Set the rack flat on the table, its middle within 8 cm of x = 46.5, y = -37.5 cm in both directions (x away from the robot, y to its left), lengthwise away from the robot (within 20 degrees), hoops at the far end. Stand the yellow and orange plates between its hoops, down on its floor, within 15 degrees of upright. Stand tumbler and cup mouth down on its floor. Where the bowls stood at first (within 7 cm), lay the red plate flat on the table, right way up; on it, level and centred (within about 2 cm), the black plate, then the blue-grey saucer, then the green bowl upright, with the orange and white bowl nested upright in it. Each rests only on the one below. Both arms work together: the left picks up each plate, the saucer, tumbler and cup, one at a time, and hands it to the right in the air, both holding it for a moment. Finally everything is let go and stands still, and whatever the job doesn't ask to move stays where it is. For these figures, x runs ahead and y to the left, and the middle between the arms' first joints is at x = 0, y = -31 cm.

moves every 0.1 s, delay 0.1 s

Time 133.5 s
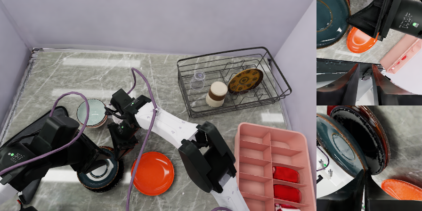C560 R467695308446579470569562538004 L464665300541583539560444557024

R505513500501501498497
R503507501
R501504502
R501504502
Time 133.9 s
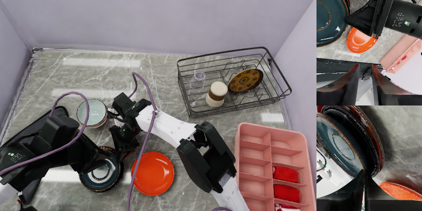C560 R468698307447579470569561538004 L464665300541583539560444557024

R502504502
R502504502
R502504502
R502504502
R502503502
R502502501
hold
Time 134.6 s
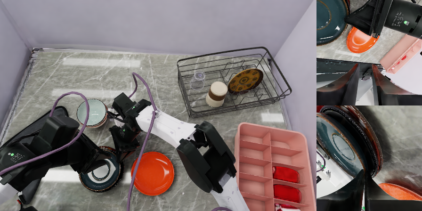C560 R468699308447580471570561538004 L464665300541583539560444557024

hold
hold
hold
hold
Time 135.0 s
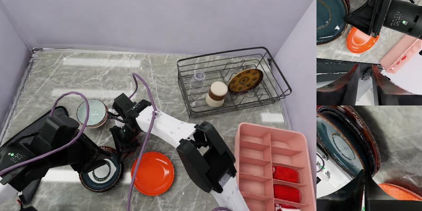C560 R468699308448580471570560538004 L464665300541582539560443557024

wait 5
R500498500500500501514 L505505501501502500500
R499498500500500501512 L512510503502505500500
R499499500500500501510 L523525503501510502500
L532539501499514504500
R505494499500500499500 L534551496496516507500
